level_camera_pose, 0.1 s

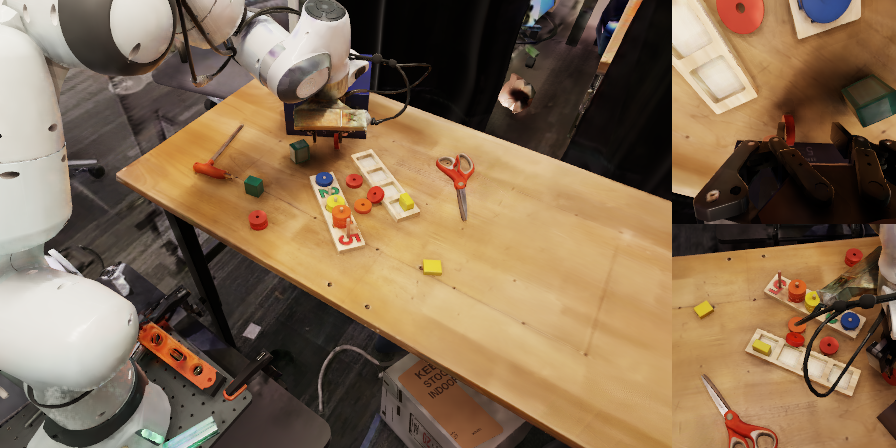R -18 660 847, 1 97 25, -100 0 3, 49. Camera 698, 0 75 67, 100 0 0
R495665462501597525400500503049

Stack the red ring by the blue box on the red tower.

R493665462501596527400500506050
